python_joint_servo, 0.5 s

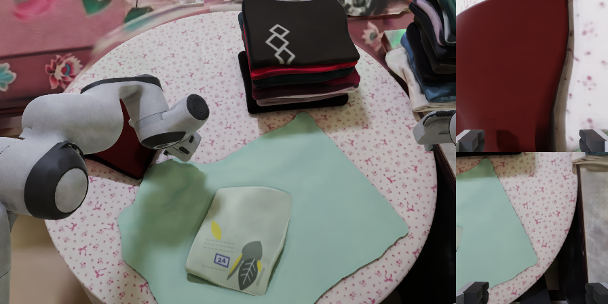R joints -1 -39 -1 -158 0 121 46, 337 -469 331, 4 1 -100, -4 -100 -1, 78. L joints -18 47 -14 -94 56 124 7, 609 199 61, 25 49 -83, -41 -73 -55, 78. Camera -83 69 1060, 53 -7 -84, -13 -99 0
right.servo_j([-0.015, -0.679, -0.012, -2.753, 0.003, 2.110, 0.802])
right.gripper.move(0.078)
left.servo_j([-0.322, 0.824, -0.238, -1.640, 0.974, 2.164, 0.115])
left.gripper.move(0.078)

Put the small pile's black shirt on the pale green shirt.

left.servo_j([-0.279, 0.894, -0.226, -1.574, 0.975, 2.226, 0.159])
left.gripper.move(0.077)
